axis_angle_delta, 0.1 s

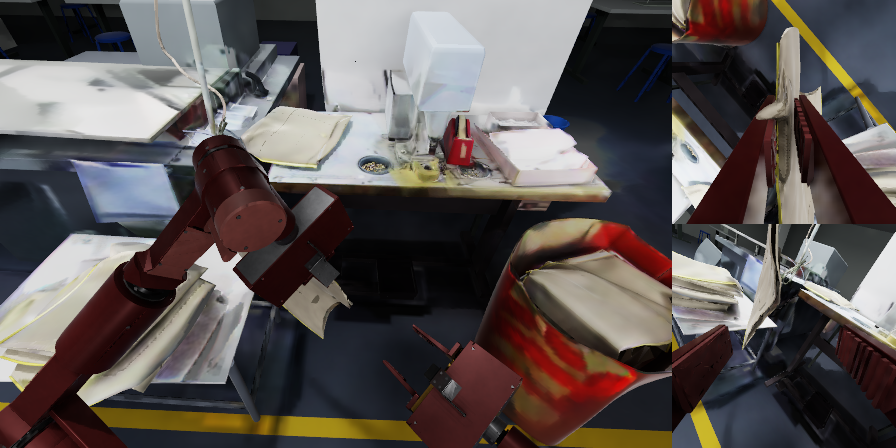R 587 -121 41, 77 63 -13, 62 -67 41, 71. L 662 19 146, 26 -30 -92, -63 67 -40, 9. Base. Head 0 43. Camera 325 -1 580, 73 1 -68, 1 -100 1

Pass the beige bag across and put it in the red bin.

right position: 0.2 0.2 0.1; rotation: -0.28 -0.95 -0.13 0.2; gripper: 7.0
left position: 0.0 0.0 0.0; gripper: 0.0
base: 0.0 0.0 0.0
head: 0.0 -0.1
